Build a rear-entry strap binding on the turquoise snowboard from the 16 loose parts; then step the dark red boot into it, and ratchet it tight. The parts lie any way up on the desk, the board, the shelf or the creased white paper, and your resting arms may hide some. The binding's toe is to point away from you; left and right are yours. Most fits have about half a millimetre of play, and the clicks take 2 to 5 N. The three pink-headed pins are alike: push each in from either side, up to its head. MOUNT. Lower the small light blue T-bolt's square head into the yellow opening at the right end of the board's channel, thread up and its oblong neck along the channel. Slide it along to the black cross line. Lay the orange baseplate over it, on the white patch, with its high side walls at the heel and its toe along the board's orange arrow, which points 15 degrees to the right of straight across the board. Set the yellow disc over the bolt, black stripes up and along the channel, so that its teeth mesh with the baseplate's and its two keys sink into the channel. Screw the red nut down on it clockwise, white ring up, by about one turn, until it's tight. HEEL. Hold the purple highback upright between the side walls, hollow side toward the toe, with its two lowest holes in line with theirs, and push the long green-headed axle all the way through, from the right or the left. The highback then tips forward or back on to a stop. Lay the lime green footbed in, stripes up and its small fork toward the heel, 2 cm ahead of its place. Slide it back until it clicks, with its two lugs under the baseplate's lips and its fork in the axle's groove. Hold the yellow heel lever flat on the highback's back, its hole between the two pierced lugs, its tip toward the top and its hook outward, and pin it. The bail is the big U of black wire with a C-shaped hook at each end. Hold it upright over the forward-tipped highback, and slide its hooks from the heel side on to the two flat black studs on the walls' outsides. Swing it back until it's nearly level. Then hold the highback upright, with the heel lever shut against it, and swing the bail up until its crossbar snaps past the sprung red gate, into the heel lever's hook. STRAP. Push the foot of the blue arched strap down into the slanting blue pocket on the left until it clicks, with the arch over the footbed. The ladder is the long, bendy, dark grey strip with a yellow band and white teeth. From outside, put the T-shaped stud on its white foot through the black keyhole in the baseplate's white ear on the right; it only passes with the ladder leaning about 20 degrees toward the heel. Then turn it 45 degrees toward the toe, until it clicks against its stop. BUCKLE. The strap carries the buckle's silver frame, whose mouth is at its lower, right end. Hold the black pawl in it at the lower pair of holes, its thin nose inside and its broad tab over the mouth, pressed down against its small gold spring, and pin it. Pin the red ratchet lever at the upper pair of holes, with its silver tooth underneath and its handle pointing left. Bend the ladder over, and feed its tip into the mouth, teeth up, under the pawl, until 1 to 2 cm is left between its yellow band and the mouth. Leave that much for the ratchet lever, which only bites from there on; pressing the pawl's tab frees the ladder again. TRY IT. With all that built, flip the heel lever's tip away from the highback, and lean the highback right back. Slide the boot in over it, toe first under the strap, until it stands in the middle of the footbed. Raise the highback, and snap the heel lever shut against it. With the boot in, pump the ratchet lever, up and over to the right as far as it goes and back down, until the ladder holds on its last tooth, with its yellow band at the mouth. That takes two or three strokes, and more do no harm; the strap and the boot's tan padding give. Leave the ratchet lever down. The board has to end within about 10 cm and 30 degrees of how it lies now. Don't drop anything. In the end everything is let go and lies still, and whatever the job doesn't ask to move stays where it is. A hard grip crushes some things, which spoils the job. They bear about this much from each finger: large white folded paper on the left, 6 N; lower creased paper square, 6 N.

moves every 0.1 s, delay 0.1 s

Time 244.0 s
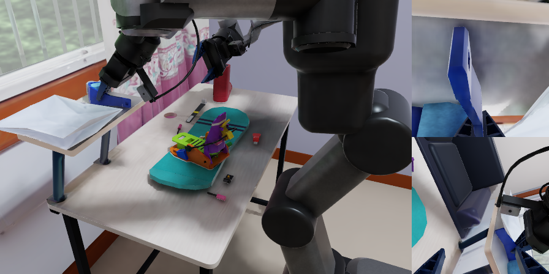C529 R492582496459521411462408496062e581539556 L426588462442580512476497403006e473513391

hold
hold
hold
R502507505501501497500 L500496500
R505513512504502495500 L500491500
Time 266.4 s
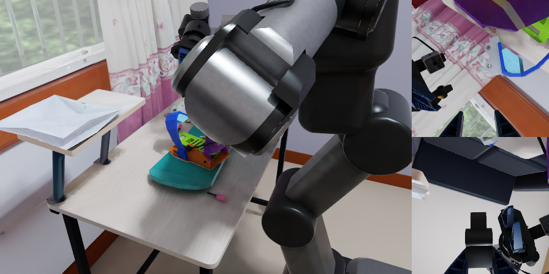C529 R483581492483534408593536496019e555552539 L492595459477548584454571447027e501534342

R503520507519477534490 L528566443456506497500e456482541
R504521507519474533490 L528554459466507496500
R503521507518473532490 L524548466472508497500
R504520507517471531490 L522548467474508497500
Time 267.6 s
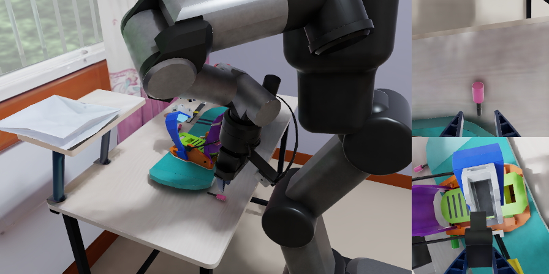C529 R488608502510584446439548563019e544544535 L509636426489598519446511417027e478532375

R501505501502491504490e499494503
Re500495504
R501500504
R500500502
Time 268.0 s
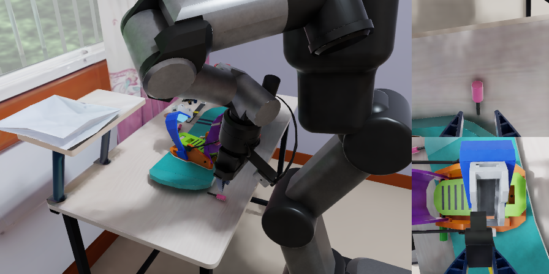C529 R488610502512586450429543556019e543543535 L509636426489597519446510417027e478532375

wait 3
L499509503501500503500
L497518506502500506500
L500523505502500508500
L500525503501499509500
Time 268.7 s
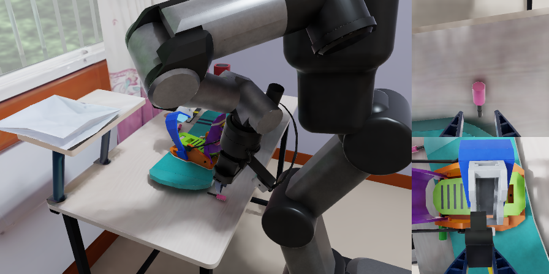C529 R488610502512586450429542556019e543543535 L507640428482596522445509417027e480538376

L503520500501500506500
L503512499501500503500
L502506497500500501474
L501502499500500500474
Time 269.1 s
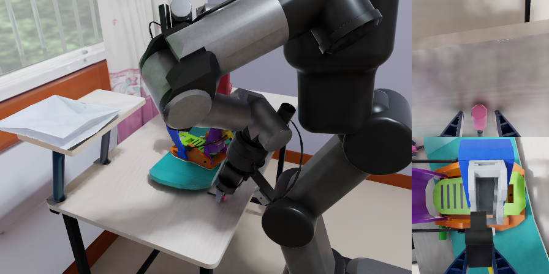C529 R488610503512586450429542556019e543543535 L507647429474594523445506417020e483547378

L501500499500500500488
L501500499500500500490
L501500499500500500490
L501500499500500500490
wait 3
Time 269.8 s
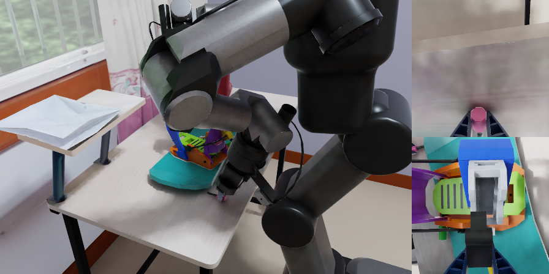C529 R488610503512586450429542556019e543543535 L507647428474594524445506417011e484547378

hold
R501505501 L500496500499500499490
R501510502 L500492500499500498490
R500512499 L494481508504497497490
R500511495 L490472514508495496490
R500506496 L482464526517491497490
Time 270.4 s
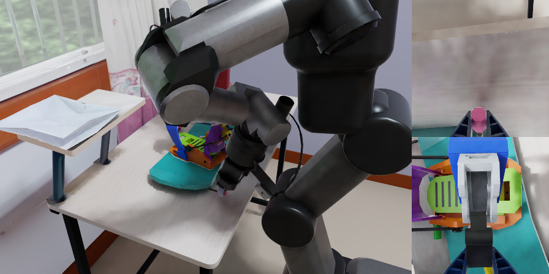C529 R488613503512586450429542556019e543543535 L507642430478594525447510416011e482543375

R501502498 L476460535524488497490
R500501498 L473458539526489496490
R500501498 L472457541527491494490e513482463
R500501498e501495504 L471456542526494490490e511478469
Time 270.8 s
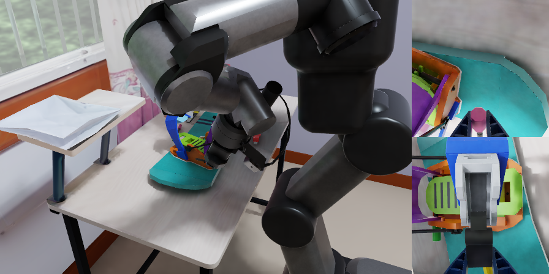C529 R488614503512586450429542556019e543544534 L499625445480582553462543418011e483533364

R500501498e500495504 L470458540523497486490
R500500503 L476462544520502482490
L483468546517504478490
L497479550514507474490
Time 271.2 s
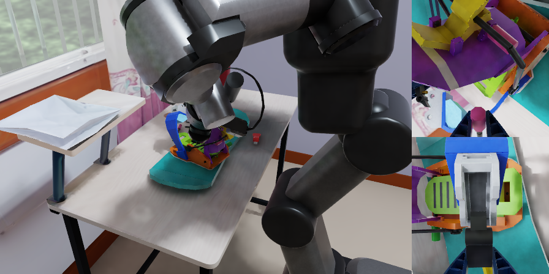C529 R488614503512586451429542556019e543543535 L493611461496567575478572434011e485525357

L510488554512509471490
L511496547508508476490
L505501538505506482490
L500504523503503491490
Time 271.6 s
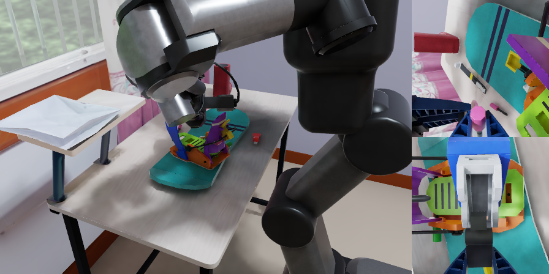C529 R488614502512586450429543556019e543543535 L496605483531547583507586449011e479530371

L495504512
L496501505
L498498503
L498498502
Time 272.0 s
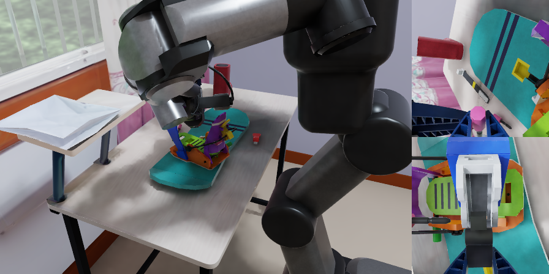C529 R488614502512586450429542556019e543543535 L496607487534545583510586450011e478533377

L498498502
L498498502
L499498502
L499498501
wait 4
R500502499501501500490
R501503498
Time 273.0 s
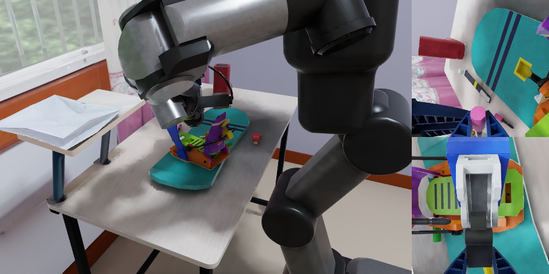C529 R488614502512586450429542556019e543543535 L495607487534544583510586450011e478533377

R501504497
R501505497
R501505496
R501504496
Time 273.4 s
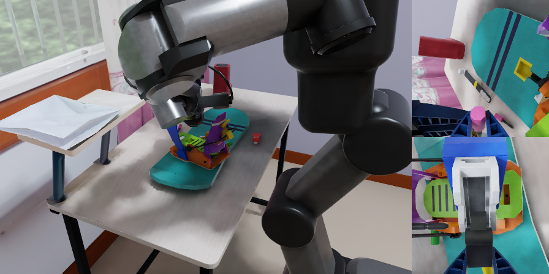C529 R488615502511586451430542557019e543543535 L495607487534544583510586450011e478533377

R501504496
R500504496
R501505496
R501504496
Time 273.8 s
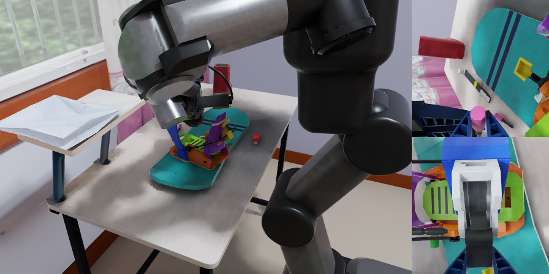C529 R487617501511586451430542557019e543544534 L495607487534544583510586450011e478533377

R501504496
R500504495
R501504496
R501503498
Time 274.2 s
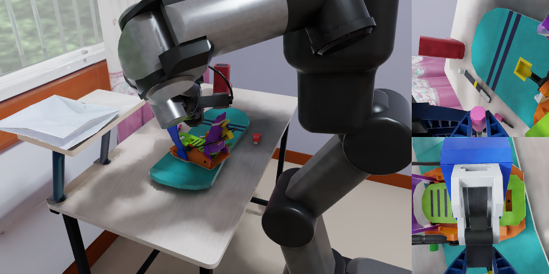C529 R487618499511586451429542557019e542544533 L495607487534544583510586450011e478533377

R501502498
R501502499
R501502499
R501501499
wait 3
R501501499499500499506 L499502501499500499490
L497503502
L497505501498499500490
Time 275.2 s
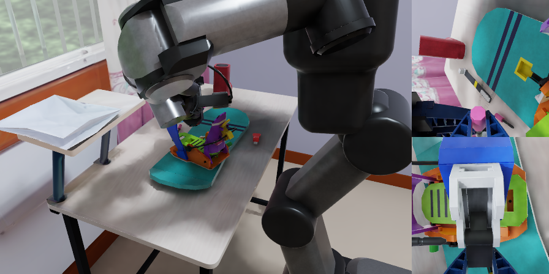C529 R488619499512586450430543557019e542545533 L495606488534544583511586450011e478532378

L498505501
L499504502
L498504502
L498504502
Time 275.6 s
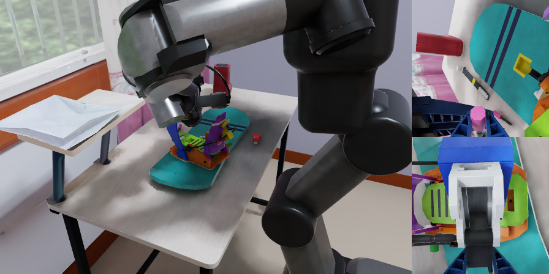C529 R488619499512586450430543557019e542545533 L494608488533545583511585449011e477533379

L497504502
L496503503
L496503503
L498502503
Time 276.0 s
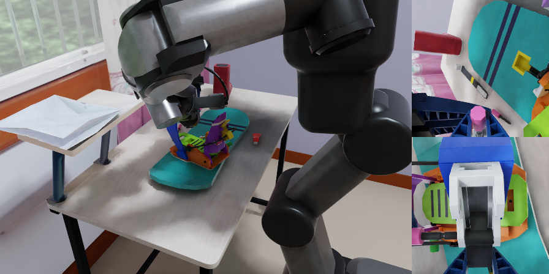C529 R488619499512586450430543557019e542545533 L492609489534545583511585449011e477533380

L498502503
L497502503
L496503504
L495503504
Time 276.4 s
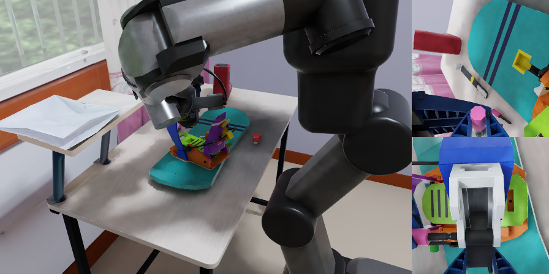C529 R488619499512586450430543557019e542545533 L491609490534545582511585449011e477534381

L496502503
L496502503
L496503504
L496503504
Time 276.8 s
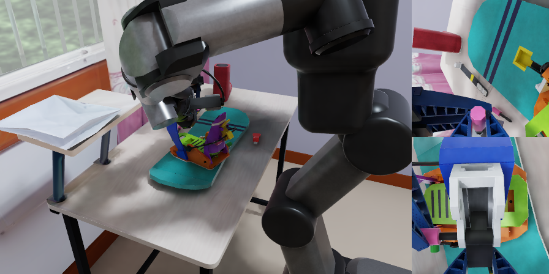C529 R488619499512586450430543557019e542545533 L490610491534545582511585449011e477534383

R500500500500500500508 L496503503
L495503504
L495503504
L496502503
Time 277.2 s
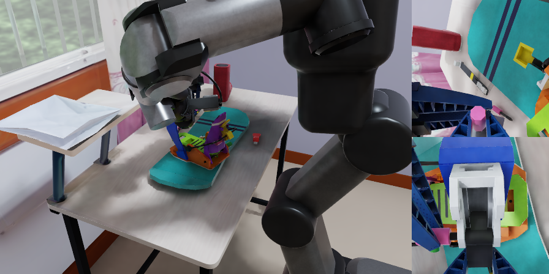C529 R488619499512586450430543557019e542545533 L489611492534545582511585449011e477535384

L496502503
L495503503
L495502503
Re498495501 L497501502
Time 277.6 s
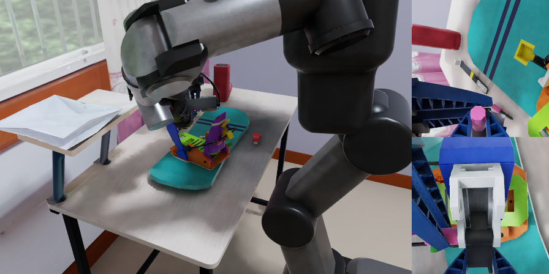C529 R488619499512586450430543557019e542544533 L488612493534545582511585449011e477536386

Re498495501 L497501501
L498501501
L498501501
L498501501
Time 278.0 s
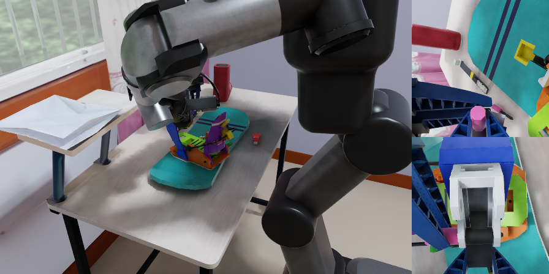C529 R487619499512586450430543557019e542543533 L488612493534545582511585449011e477536386

L498501501
L498501501
L498501501
R500500500500499500514 L498501501499499501514
R500500500500499500508 L499501501499499501509
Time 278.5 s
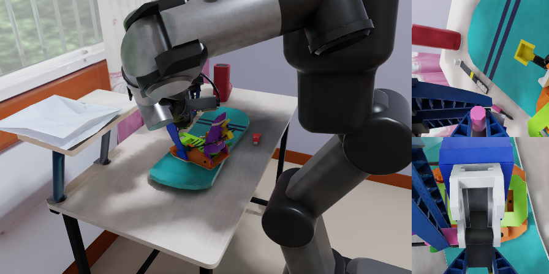C529 R488619499512586450430543557022e542543533 L488612493534545582511585448012e477536386

L499501500500500500505
hold
hold
hold
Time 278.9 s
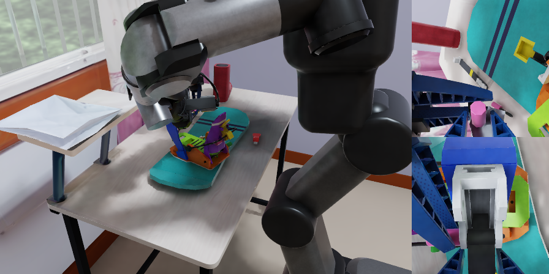C529 R488618499512586450430543556028e542543533 L487612493533546582511585448020e477535386

hold
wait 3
R499496502 L499497495
R498491505 L497495491
R502486509502499501500 L491487482
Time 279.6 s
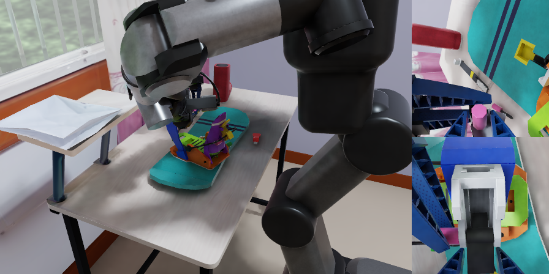C529 R488618499513586450429543556028e542543534 L487611492534545582512585448020e477534385

R507484512504498502500 L488480475499500501500
R526496511509493505506 L482470469498502503500
R543509509514489507506 L479462466497504505500
R560520506518484507500 L470461458496505507500
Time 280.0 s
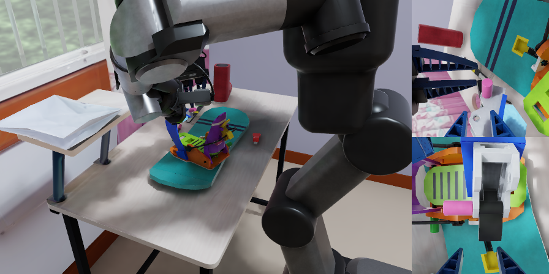C529 R493614503510591461424533556031e549541541 L482601482535548581509584447020e476525377

R566525504520482507500 L465464452496506507500e508468472
R569527502520482505500 L463476451496505507500e509484475
R569526502519482504500 L463485454497505507500
R566524502519482502500e522516500 L474499467497503504500
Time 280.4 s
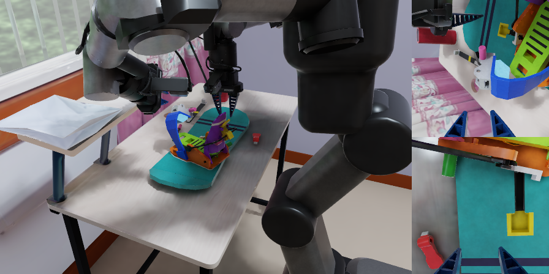C529 R518624506506600493410509542033e563543549 L469589463538555575496581442020e478512368

R564523501518483500500e516521494 L481507479498501503500
R548517497512488500500 L493507489
R535512497508492499500 L497503496
R517506498504496499500
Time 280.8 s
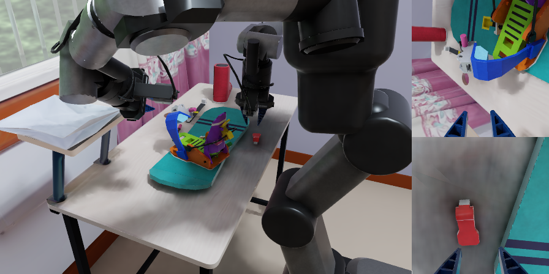C529 R539632507503598518403499523033e569549548 L463590455538558573492580441020e479512366

R508502497e497499500
Re497497501
hold
hold
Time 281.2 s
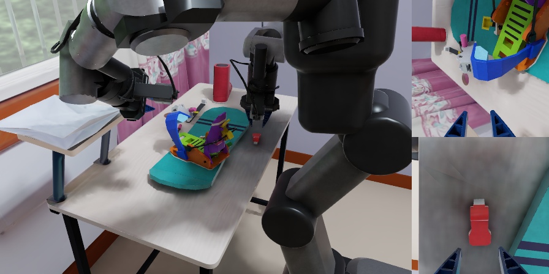C529 R542633506504598520402500521033e569550547 L463590455538558572492580441020e479512366

hold
R501510502
R501520503
R503527504
R503529503499501499500
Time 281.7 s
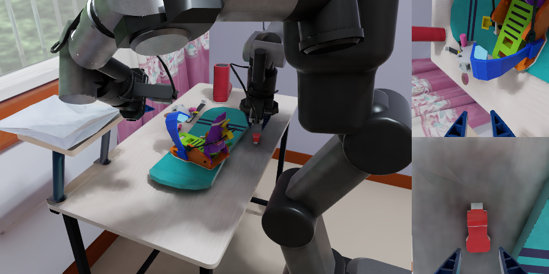C529 R542638507503598519402499521033e570551547 L463590455537558572492580440020e479512366

R504522503
R503514503
R502507501500500499467
R501503500500500499467
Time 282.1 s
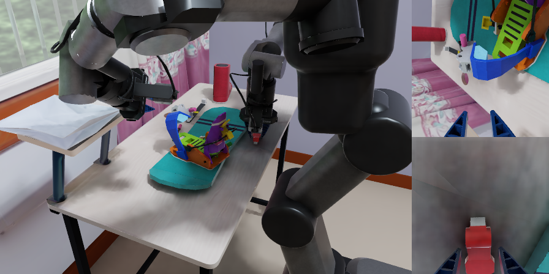C529 R543646509504598519402500522026e571553546 L463590455537558572492580440020e479512366

R501501499500500500482
R501501499500500500482
R501501499500499500482
R501501499
R501501499
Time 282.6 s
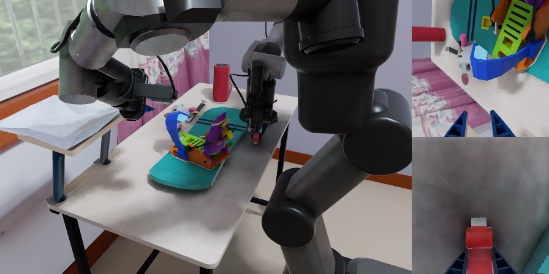C529 R543646509504598519402500522019e571553546 L463590455537558572492580440020e479512366

R501501499
R501501499
R501501499
R501501499
R501501499
R501501499
R501497499 L504490504497500501500
R501492499 L508480508493499503500
R496482498497498504490 L518465523487498506500
R490474497495495508490 L528457534482497507500
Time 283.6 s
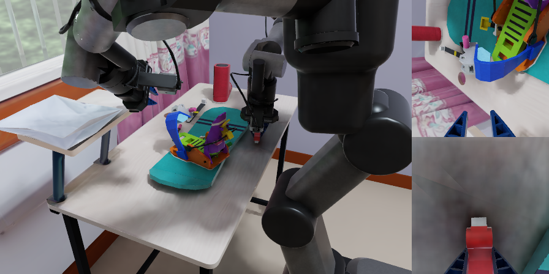C529 R543644508503598518402499520019e572552547 L466585458534565567492574433020e479505367

R482470494492489516490 L536462543483499509500e501457529
R476467491489484522490 L538477543482500510500e499466543
R479467491491480524490 L532492536486500508500
R478467491493478526490 L524499529490501507500e498485540
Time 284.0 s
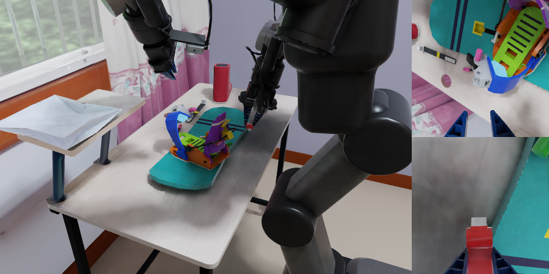C529 R533631505474596504404474503019e582541554 L478575472524583550490553416020e480489378

R480468489496477525490 L511504510494501503500e497501517
R480469491499477525490 L504501503
R480470490501476523490
R480470492504476522490
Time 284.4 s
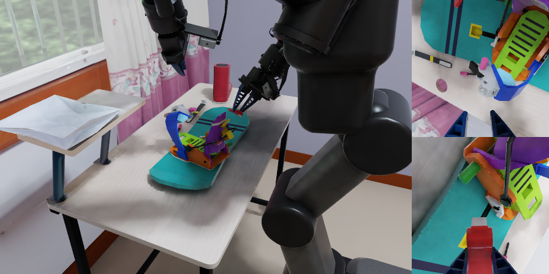C529 R521615500440578484426438473019e595529559 L483575476521588543487546412020e479487386

R476469493505475522490 Le497509495
R476470493505474520490 Le497510495
R475469494506474519490
R474468493506474518490
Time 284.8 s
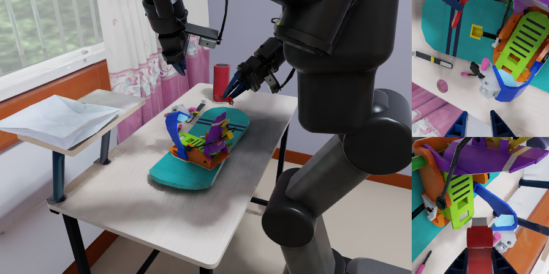C529 R511601495429558461466423447019e600523559 L483575477521588543487547412020e478489386

R473468493504474516490
R473468494503474515490
R472472492501475515490
R471476490498475514490
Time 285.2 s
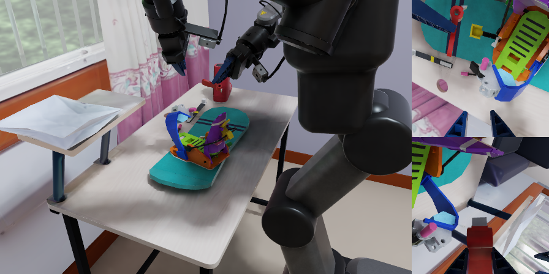C529 R503590491436547439504423437019e601525559 L483575477521588543487547412020e478489386

R471489486496477512490
R471499482495479512490 Le498506497
R479504483495485508490e464540480 Le498506497
R484505488496491505490e474528482
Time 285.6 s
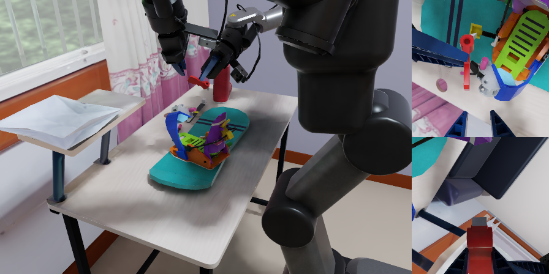C529 R493585485455534417540425447019e587543554 L483575477521588543487546412020e478490385

R491503495498496503490
R496500499
hold
hold
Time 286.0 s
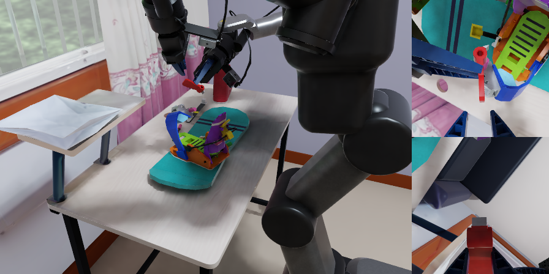C529 R489587482460529413547425453019e581550550 L483575477521588544487547412020e478490385

hold
hold
L502509503500499500500
L504517506499498500500
